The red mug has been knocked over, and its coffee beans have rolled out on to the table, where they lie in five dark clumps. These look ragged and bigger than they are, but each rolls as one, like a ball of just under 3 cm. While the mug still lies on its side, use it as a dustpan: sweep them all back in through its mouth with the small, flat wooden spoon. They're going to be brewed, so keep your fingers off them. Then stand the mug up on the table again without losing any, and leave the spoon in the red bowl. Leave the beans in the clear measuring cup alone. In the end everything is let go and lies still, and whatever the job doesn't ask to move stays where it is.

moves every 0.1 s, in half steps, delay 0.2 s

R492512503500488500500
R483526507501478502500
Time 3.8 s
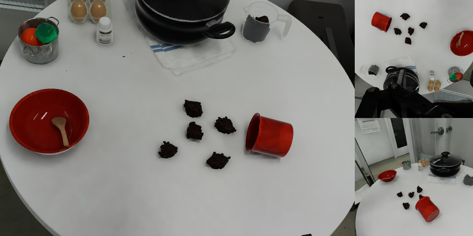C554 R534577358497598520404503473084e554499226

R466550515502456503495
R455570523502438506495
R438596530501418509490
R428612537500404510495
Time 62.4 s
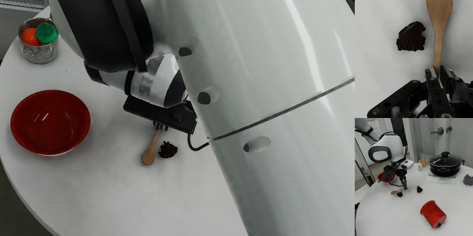C554 R522714394501600498405502530009e511558329

R518494504504444502492
R518492504504444502491
R530492508504456502491
R545492511504468502492
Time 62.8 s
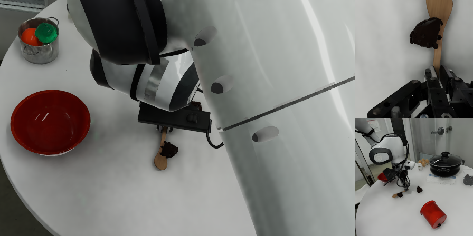C554 R525716394501600498400501505009e514558330

R557494518504478502492
R564498520504484502491
R568498522504488502491
R566498523504490502492
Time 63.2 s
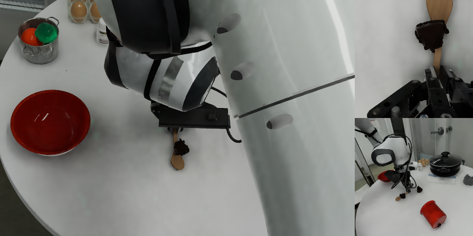C554 R533716395501600498400501495009e520558333

R563498526504492502491
R562498524504492502491
R560500525504492502491
R561502522504492502491
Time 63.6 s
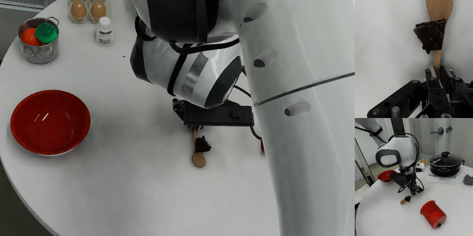C554 R544715398501600499400501495009e527559335

R562502524501492502492
R562504524501492502491
R562502524501494502491
R564502527
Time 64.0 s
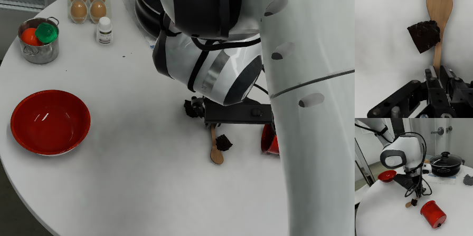C554 R554715401501600500400501495009e532559337

R566502529501500502491
R565502532501504502492
R545504524
R540504525500510500492
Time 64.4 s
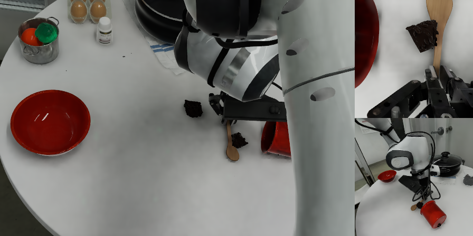C554 R564715404500600500400500498009e538561338

R536504523500516500491
R532504524500518500491
R531504519500524500491
R529504516500526500492
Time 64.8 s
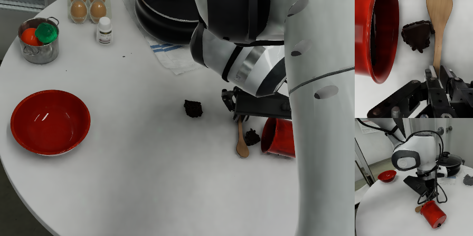C554 R570715407500600500400500505009e540563339

R525504514501526502491
R521504512501522502492
R518504511501520502492
R520504510501520502492
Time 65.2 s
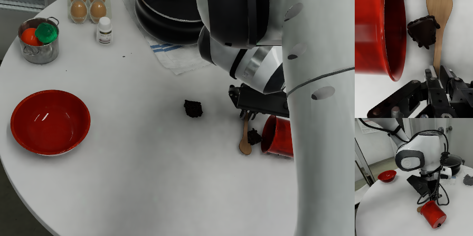C554 R574715408501600500402501517009e541564339

R520504510501522502492
R517504510501518502492
R511504509501512502492
R508504507501506502492
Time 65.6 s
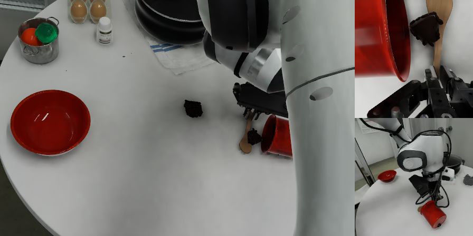C554 R576715409501600500404501527009e542565339

R505502506
R504502505
R504502505
R504502505
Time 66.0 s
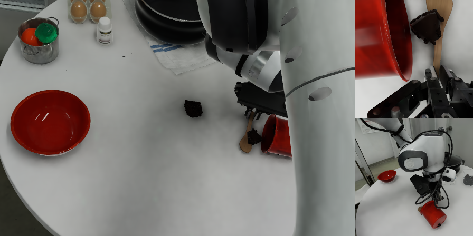C554 R576716409501600500404501529009e542566339

hold
hold
hold
R496500501
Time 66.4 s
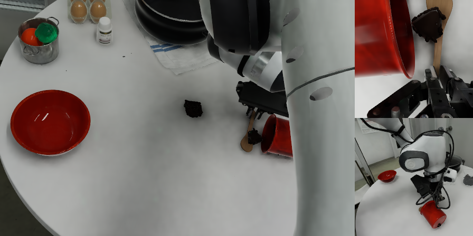C554 R577716410501600500405501530009e543566339

R497500500
hold
hold
hold
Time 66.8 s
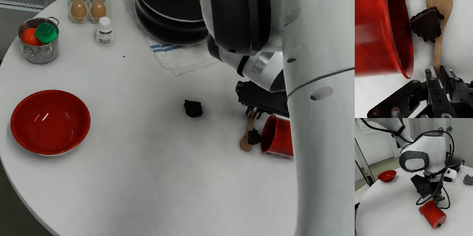C554 R577716410500600500405500530009e543567339

R510498497
R520498497502502499492
R525488497502498499492
R526480498502492499492
R519474499501480504492
R511468502503472510492
R500466503503464520492
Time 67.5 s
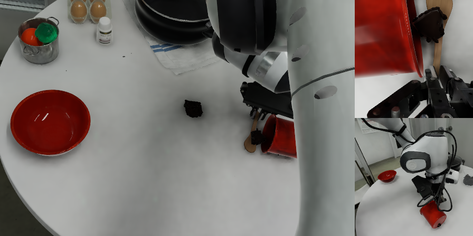C554 R580716410500600500404500529009e546566339

R494464502502458526492
R490468503501454529492
R490474503500450527492
R487482502499448526491
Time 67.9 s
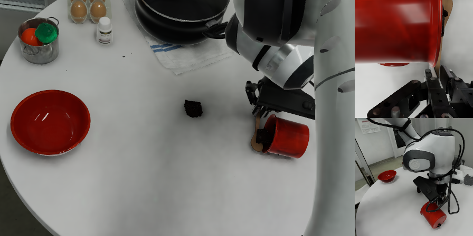C554 R580714411489599501401489513009e553564339

R484488502498446524492
R471470504499472518492
R461456508500498510492
R445450496505492506492
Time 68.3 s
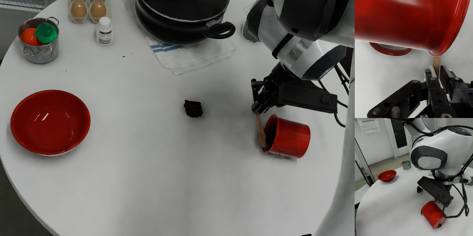C554 R578711411476597497403475493009e560563338

R429446480510478503492
R421450459518448504492
R422456441526422501492
R424460429530406500492
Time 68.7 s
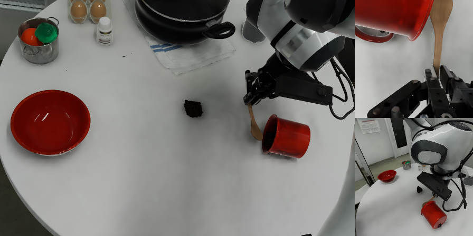C554 R569706413472596499405472484009e561559337

R428462421533396501492
R442460416532392506492
R456460413531390512492
R474460413529390516492
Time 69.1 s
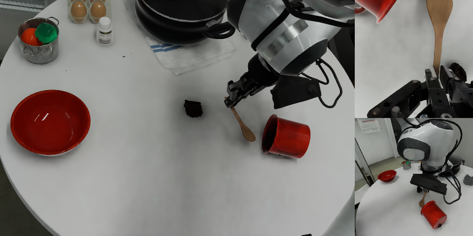C554 R557703406468595500425475439009e563552335

R483462416529390519492
R485464419523400518492
R482466424519408519492
R487480438512430513492
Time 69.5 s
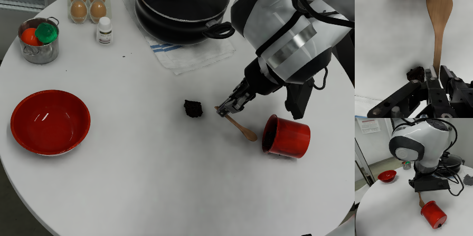C554 R553700397459591495468481407009e571548332

R492492449509446509492
R504508458505464504492
R511522465503476500492
R516528471500484500492
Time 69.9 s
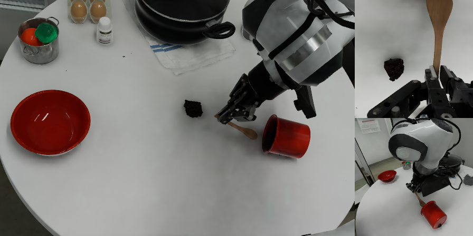C554 R553699392456589489495486401009e577547330

R518532474500488500492
R515524479500488500492
R509518486500490500491
R505512489500490497492
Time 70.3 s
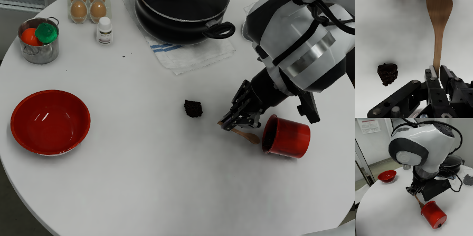C554 R555701390455589489498486401009e578548330

R500508490500490497492
R497506490500490497492
R497506490500490497492
R497506490499492498492
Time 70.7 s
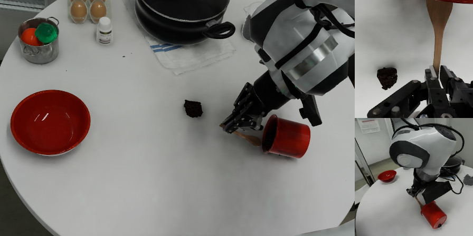C554 R556702390455589489498486401009e579549330

R499504491499494498492
R500504493
R501502494
hold
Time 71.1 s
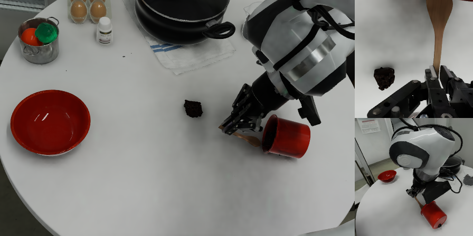C554 R556703389456589487502487401009e579549330

hold
hold
hold
hold
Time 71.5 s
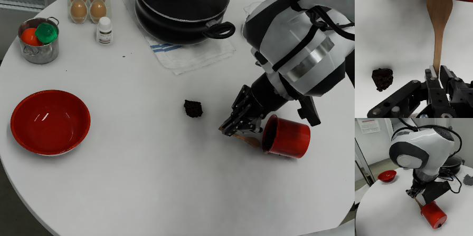C554 R556703388457589487502486401009e578550330

hold
R509492499
R517486500
R526488498
R533488498
R536490501
R537492503
R533492511
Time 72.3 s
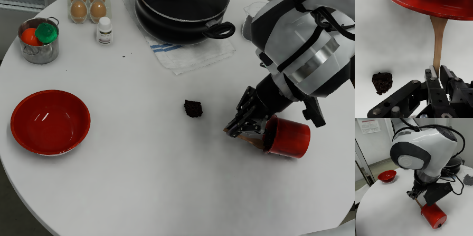C554 R560703388457589486502486401009e579550330

R529492519
R523488525
R521486529
R522484526
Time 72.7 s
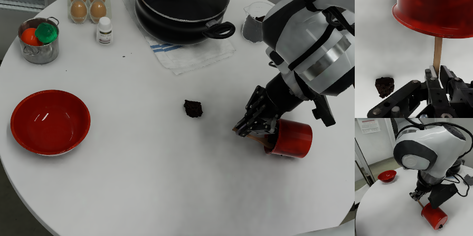C554 R564702389457589486502486401009e580550329

R522482523
R526482516
R529480509
R530476503
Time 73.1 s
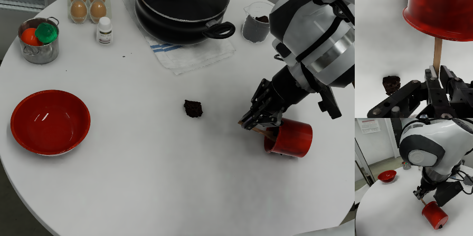C554 R567700392457589486503486401009e581550329

R530474500
R520466500
R510462500
R483458500504502502492
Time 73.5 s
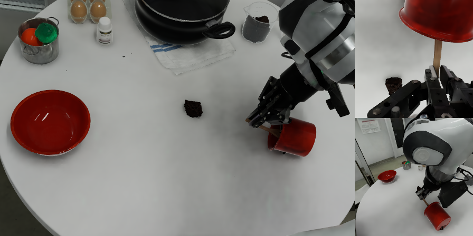C554 R571698393457589486502486401009e582549328

R462456498507506500492
R429454495513512501492
R406452494517518500492
R408462500516536495492
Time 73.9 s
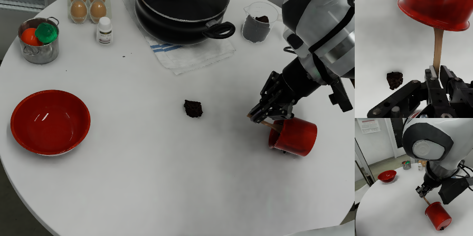C554 R567694394456589488502488401009e581545327

R422470505511552492492
R447488519502576486492
R466502532494594482492
R477512544489606478492
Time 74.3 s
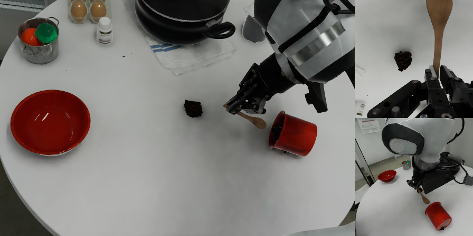C554 R554692396457590503482495402009e577541327

R478516551488614477492
R481522556487616475492
R481528559487618475492
R484532566486618481492
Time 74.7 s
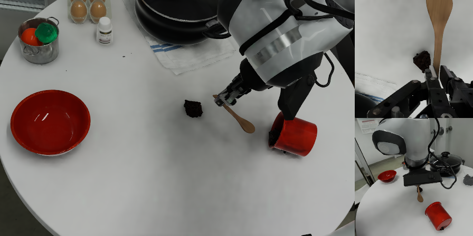C554 R550694403472595515435493425009e564541330

R486536572485618483492
R488540575483620487492
R490544571482616493492
R496538560488588497492
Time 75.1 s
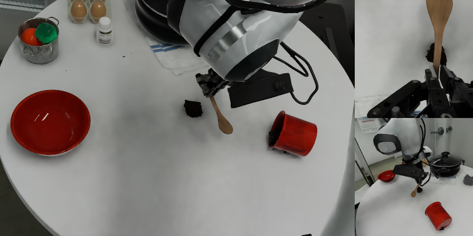C554 R545697411490598516404495471009e541545334

R498540561486590498492
R498546561484598499492
R499546563483602500492
R494546564484598499492
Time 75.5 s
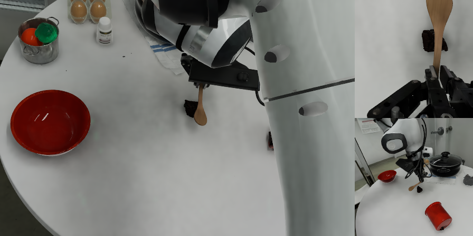C554 R542700418497600509402496517009e525554334

R496548552488578497492
R502550540490560497492
R509542526495538496492
R512534516498524497492
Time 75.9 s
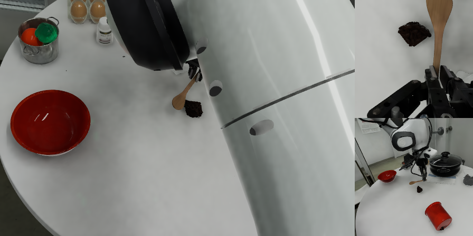C554 R539703425499600501416499555009e520564334

R513524511499516498492
R512516506499512498492
R512512506499510498492
R512510503499510498492
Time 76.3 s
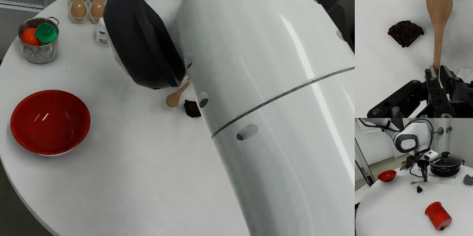C554 R539706426500600501420500560009e520569334

R511510502499508498492
R508510501
R506506501
hold
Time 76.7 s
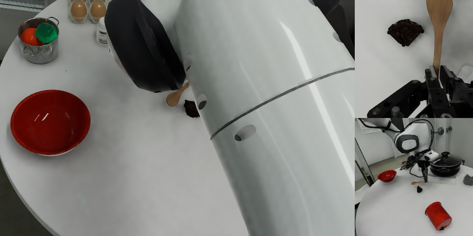C554 R541707427501600500422501563009e520571335

hold
hold
R497498500
hold
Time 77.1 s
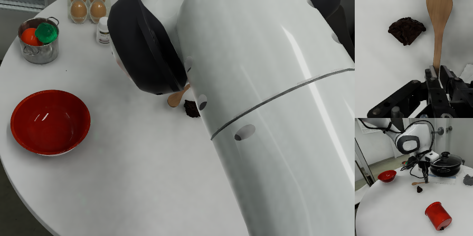C554 R541708427501600500423501564009e521572335

hold
R498518497501496502492
R498536497501494502492
R501544494501490502492
R508548497501486502492
R524530495503482500492
R538512495504478499492
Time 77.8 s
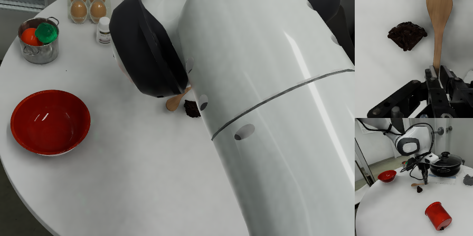C554 R541712425501600498422502562009e522573335

R552502489506480501492
R560498484506482501492
R564496476506486501492
R563494471504488502492
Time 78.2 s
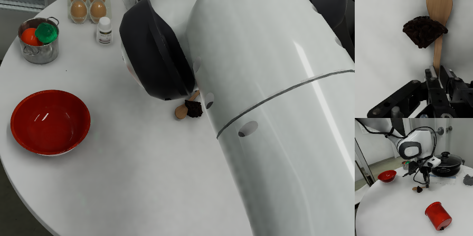C554 R548714424501600498417502556009e525575336

R559488469504490502492
R556484469504492502492
R556482469504492502492
R555484467505492504492
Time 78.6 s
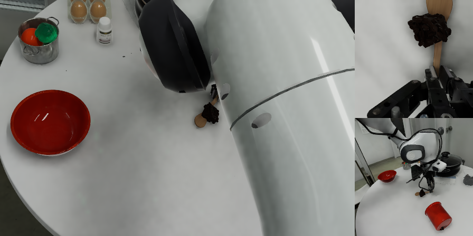C554 R559716421502600498415503553009e529574337

R555484467505492504492
R557484466505492504492
R558484468505492504492
R554484468505492504492
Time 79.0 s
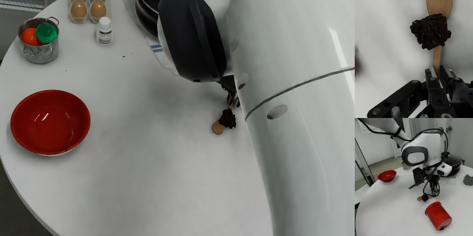C554 R569716417502600498414503551009e534572338

R534484475505494504492
R527488483505492504492
R522492489506490501492
R521496492506488501492
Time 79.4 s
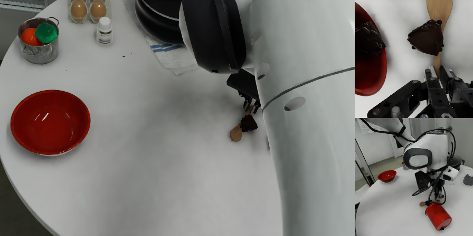C554 R577716414501600498413502550009e538571339

R520498493506490501492
R514498492506492501492
R514498495506490501492
R513500498506490501492
